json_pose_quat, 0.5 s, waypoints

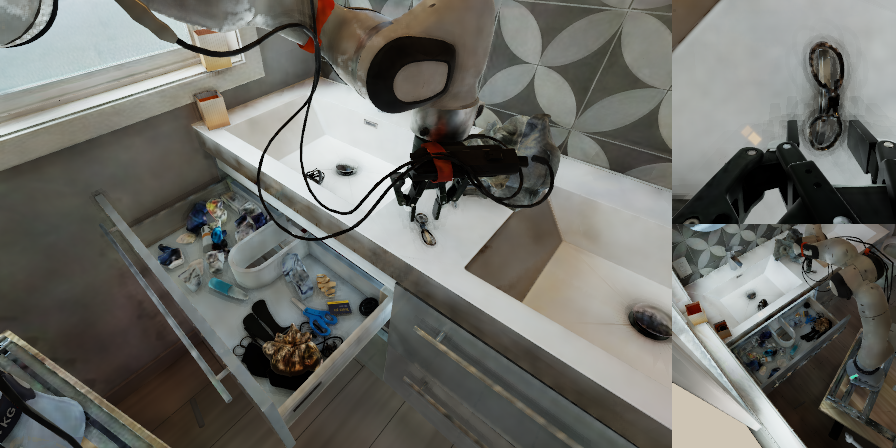R 578 -395 22, -1 -1 -100, -51 86 0, 38. Camera 106 -475 434, 63 36 -69, 46 -89 -5
{"arm": {"position": [0.578, -0.395, 0.022], "rotation": [0.005, 0.265, -0.964, 0.003], "gripper": 0.038}}

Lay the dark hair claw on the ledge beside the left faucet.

{"arm": {"position": [0.616, -0.289, 0.070], "rotation": [0.011, 0.313, -0.950, -0.007], "gripper": 0.072}}
